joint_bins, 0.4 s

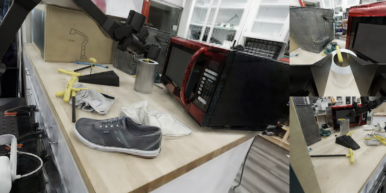R joints 0 118 86 13 -25 -6, 594 76 194, 85 43 -30, 44 -90 -3, 36. Camera 79 -591 301, 60 71 -36, 79 -58 18

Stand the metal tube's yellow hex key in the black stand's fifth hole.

128 129 125 133 128 128 106
